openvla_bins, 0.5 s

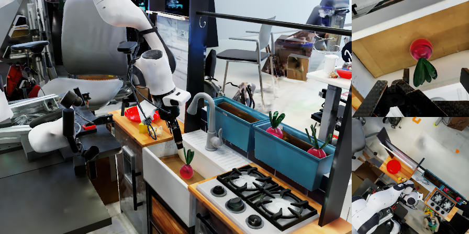R 8 93 1237, 24 86 45, -22 -40 89, 71. Camera 735, 0 -92 -39

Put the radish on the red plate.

128 139 131 124 122 127 208
